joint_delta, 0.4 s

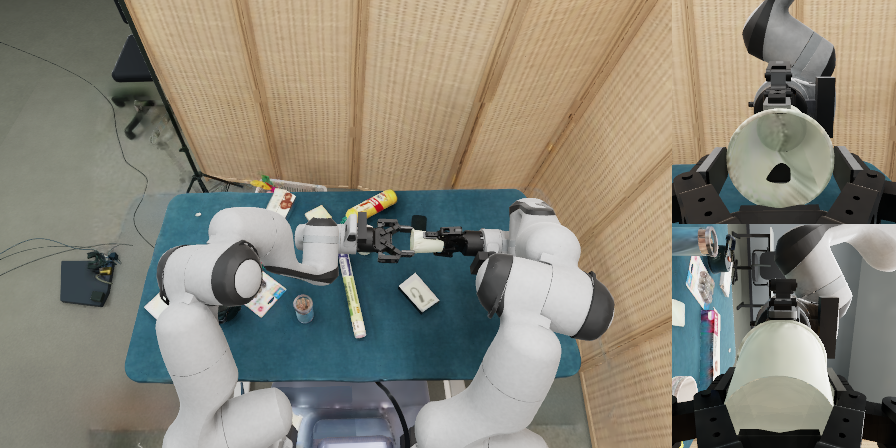R joints -14 29 -10 -115 74 74 77, 525 -202 249, 2 100 -1, 0 1 100, 54. L joints 22 36 -44 -119 -91 119 104, 523 -154 249, 0 -100 0, -100 0 0, 71. Camera -84 22 1249, 55 4 -83, 5 -100 -1

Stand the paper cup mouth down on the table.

R501500502500498494496499 L500499500500500500499514
